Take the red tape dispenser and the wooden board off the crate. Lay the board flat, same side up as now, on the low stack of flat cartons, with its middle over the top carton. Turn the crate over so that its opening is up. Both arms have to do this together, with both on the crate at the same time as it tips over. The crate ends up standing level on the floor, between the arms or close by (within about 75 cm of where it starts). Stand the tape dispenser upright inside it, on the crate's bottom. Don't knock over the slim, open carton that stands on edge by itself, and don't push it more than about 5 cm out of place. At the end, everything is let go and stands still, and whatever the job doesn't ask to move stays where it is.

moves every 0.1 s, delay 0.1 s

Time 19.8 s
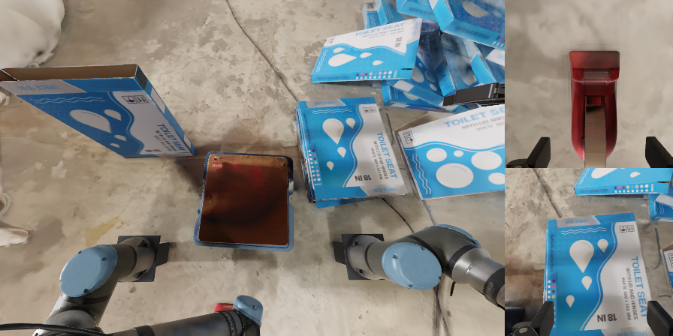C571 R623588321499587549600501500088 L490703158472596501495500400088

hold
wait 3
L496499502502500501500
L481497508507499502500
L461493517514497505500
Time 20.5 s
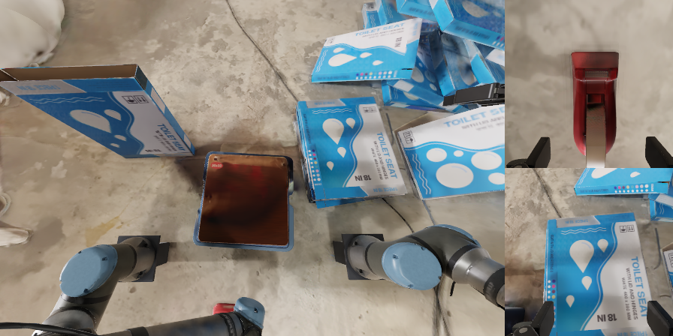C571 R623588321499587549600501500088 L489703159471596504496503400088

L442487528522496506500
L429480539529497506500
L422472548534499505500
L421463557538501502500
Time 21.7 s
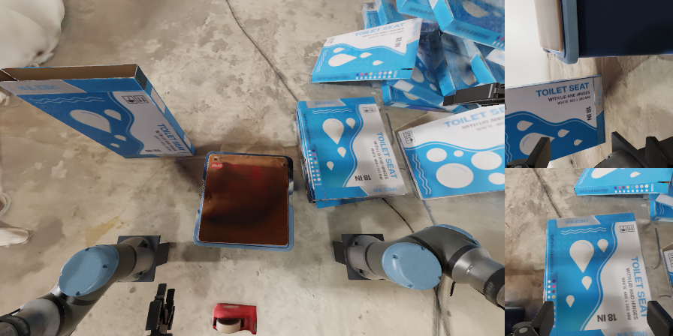C571 R623588321499587549600501500088 L431664210493537593496593463088

L497484512507509495500
L499493505503504498500
L500498501
hold
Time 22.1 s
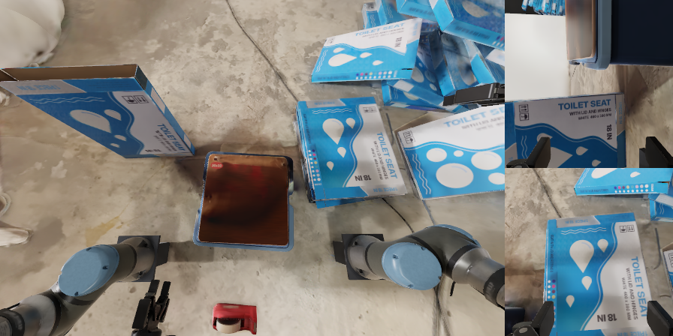C571 R623588321499587549600501500088 L430659214505528596498596472088

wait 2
R494502504499498500500
R477509513497491498500
R450519526494482497500
R422530536491473495500
R397541538488466494500
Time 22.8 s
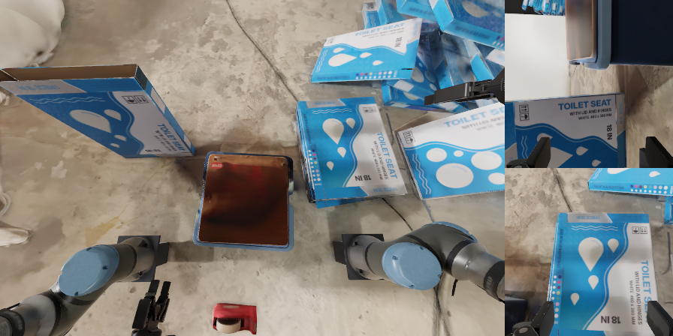C571 R611592327495590544599498515088 L430659214505528596498596472088

R376553531486459492500
R359564518485455492500
R406543507491471495500
R403549495491470495500
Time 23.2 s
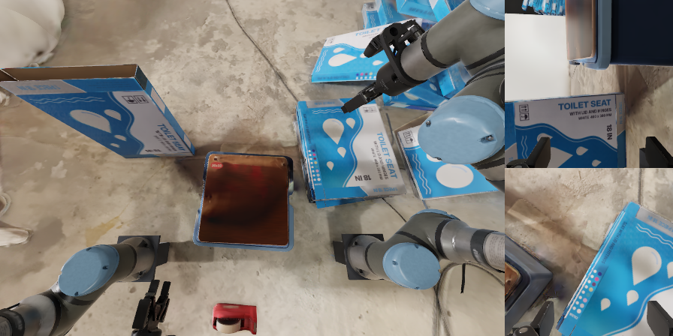C571 R562614336487597520576497565088 L430659214505528596498596472088

R392560481490466494500
R404554481490470494500
R413554470491472494500
R410560459491469494500
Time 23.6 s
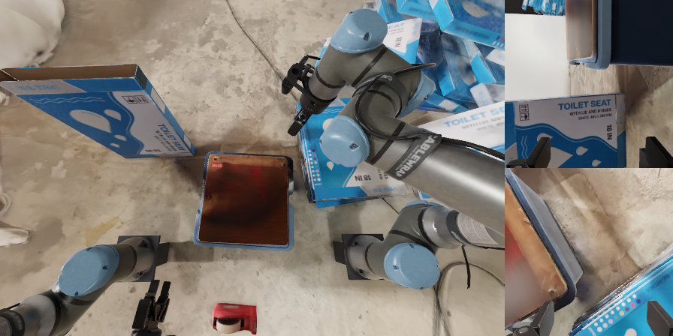C571 R534630331488599507552500585088 L430659214505528596498596472088

R421554462492473495500
R437548461493477496500
R444547458493479496500
R437555449492475495500
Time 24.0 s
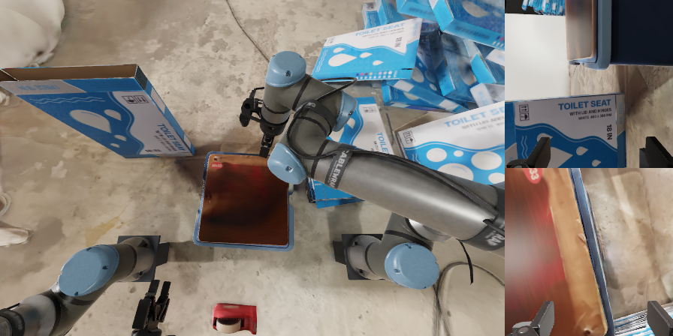C571 R503653313496600492517508598088 L430658214505528596498596472088

R464534466495485497500
R485515485498493499500
R496504496
hold
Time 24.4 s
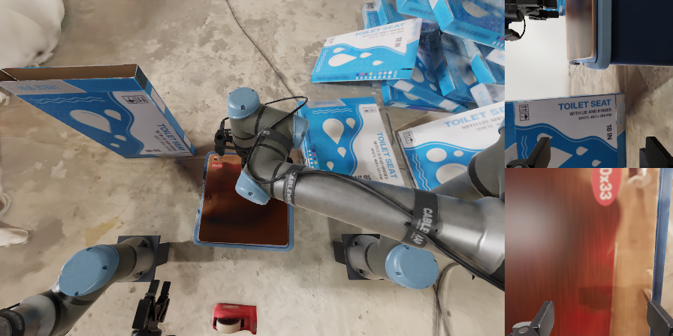C571 R494661305500599488504512599088 L430658214505528596498596472088

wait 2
R500501499500500500492
R500502499500500500492
R500503499500500500493
R500503499
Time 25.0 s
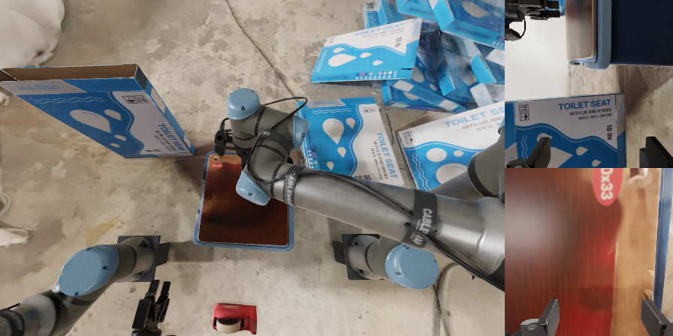C571 R494662305500599488504512599079 L430658214505528596498596472088

R500503499
R500502499
R500502499
R500503499
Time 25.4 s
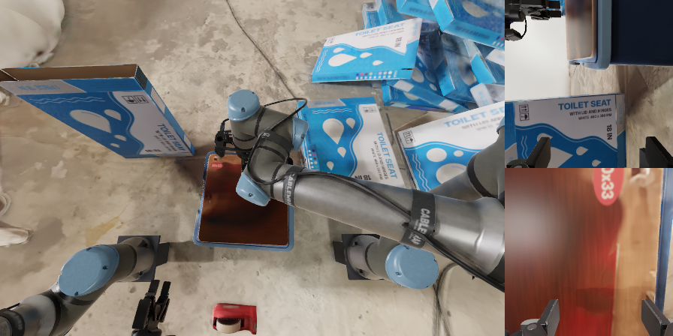C571 R494663304500599488504512599079 L430658214505528596498596472088

R500503499
R500503499
R500503498
R500503499
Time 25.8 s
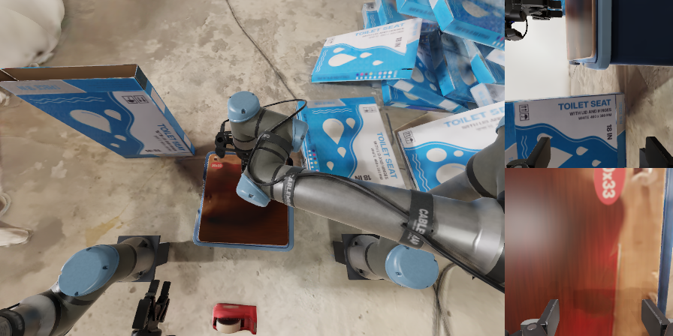C571 R494664304500599488504512599079 L430658214505528596498596472088

R500503499
R500502500
R500502500
R500502500
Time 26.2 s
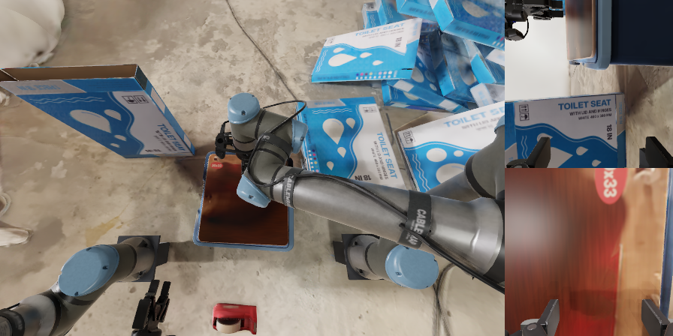C571 R494664304500599488504512599079 L430658214505528596498596472088

R500503500
R500502500
R500502500
R500502500
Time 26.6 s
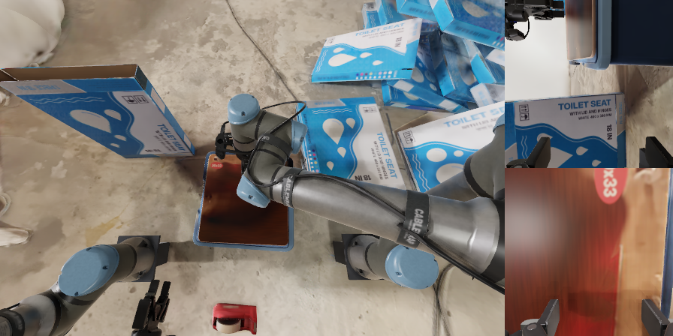C571 R494665304500599488504512599079 L430658214505528596498596472088

R500502500
R500503500
R500503500
R500502500
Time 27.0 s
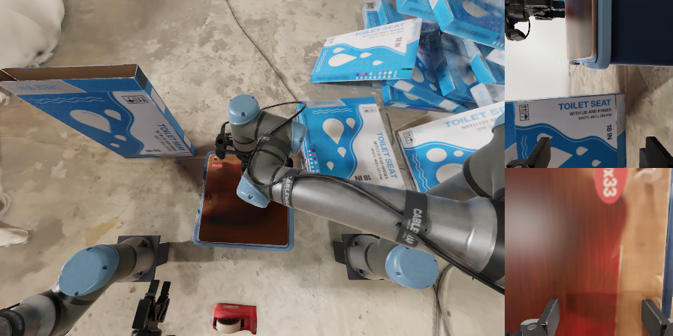C571 R494666304500599488504512599079 L430658214505528596498596472088

R500502500
R500502500
R500502500
R500500500
hold
R500499500
R501498499
R501497499
R501498499
hold
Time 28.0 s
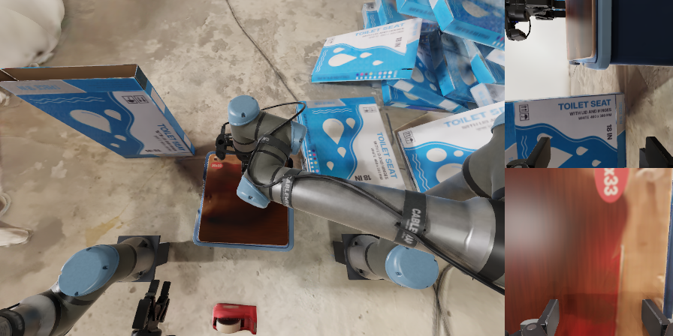C571 R494666304500599488504512599080 L430658214505528596498596472088

hold
R500497504
R500495507
R500495510
R500499510
R501501510
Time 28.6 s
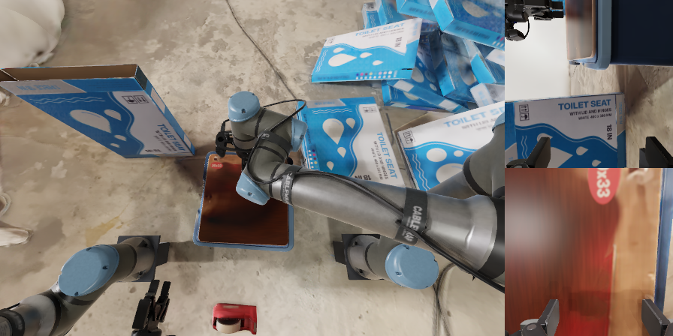C571 R494665306500599488504512599080 L430658214505528596498596472088

R501501510
R501500510
R500500510
R500502508
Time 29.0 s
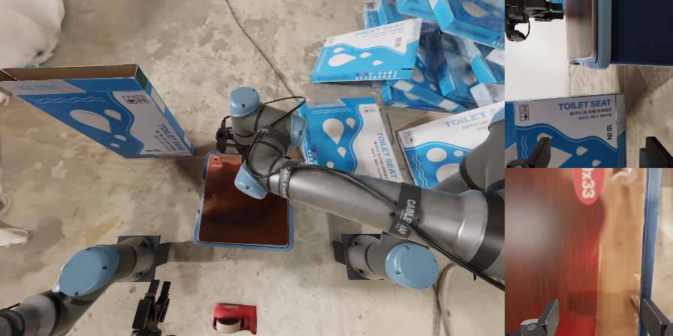C571 R494665310500599488504512599080 L430658214505528596498596472088

R500503505
R501504502
R500503502
R501504502
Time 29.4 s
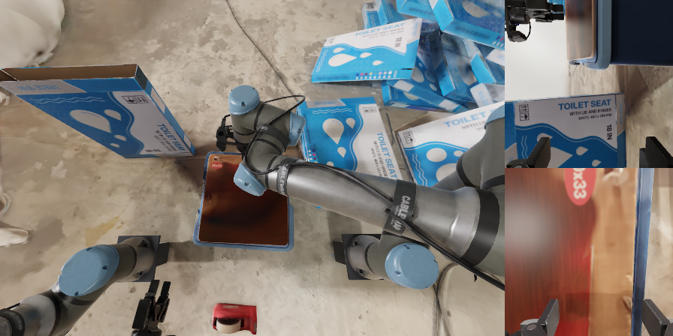C571 R494666311500599488504512599080 L430658214505528596498596472088

R501505503
R500503500
R500502497
R500501493
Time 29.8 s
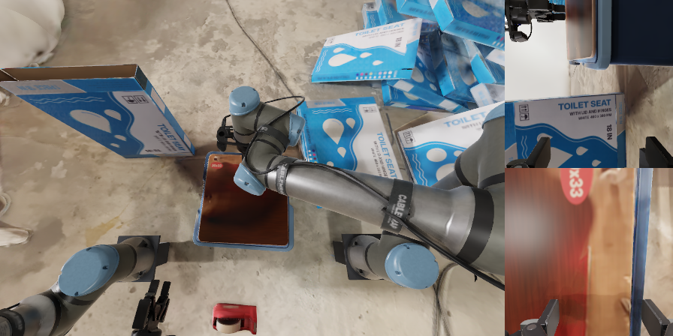C571 R494667311500599488504512599080 L430658214505528596498596472088

R500500492
R500499491
R500499491
R499499490
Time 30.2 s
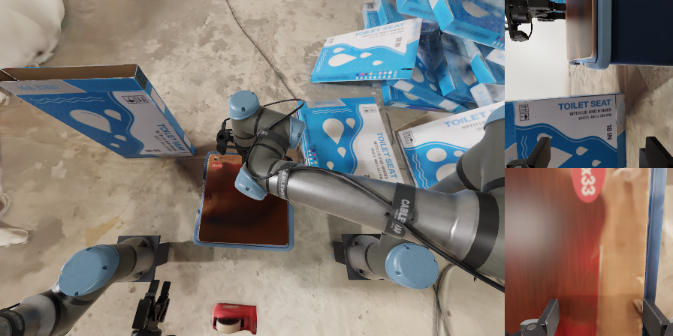C571 R494667308500599488504512599080 L430658214505528596498596472088

R499499490
R499499490
R500499490
R500499490
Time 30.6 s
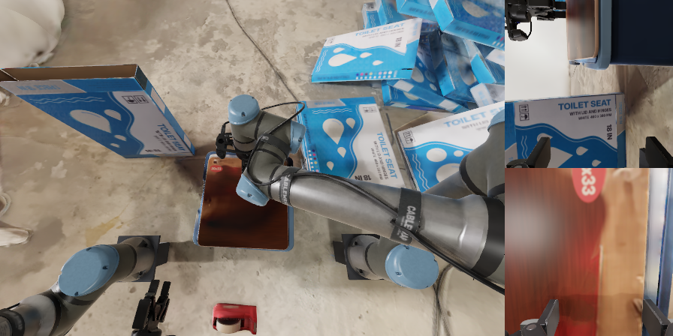C571 R494667304500599488504512599080 L430658214505528596498596472088

R499499490
R499499490
R499499490
R500500493
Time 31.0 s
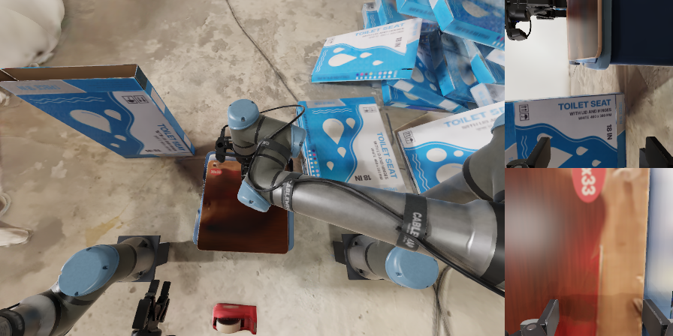C571 R494667301500599488504512599080 L430658214505528596498596472088

R500500494
R500500494
R500499493
R499499493
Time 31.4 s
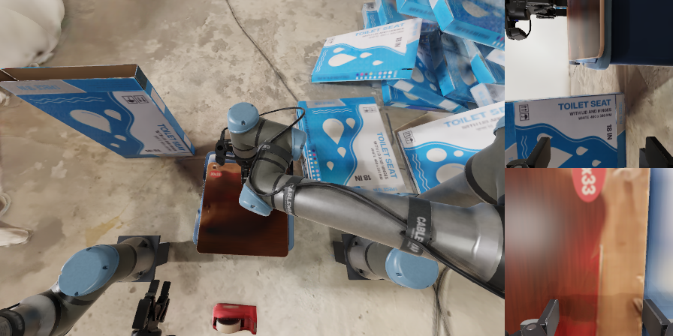C571 R494667299500599488504512599080 L430658214505528596498596472088

R500499494
R500500494
R500500495
R499500495
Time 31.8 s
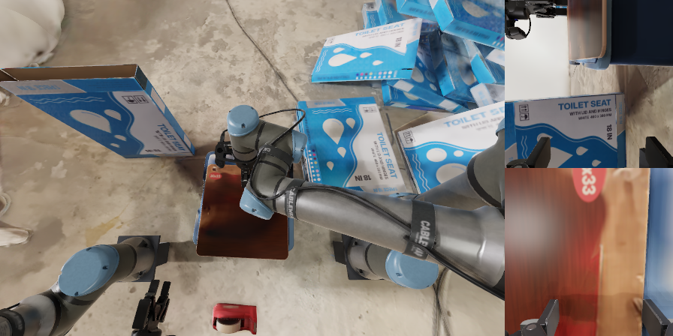C571 R494667297500599488504512599080 L430658214505528596498596472088

R500499496
R500499496
R500499496
R500500496
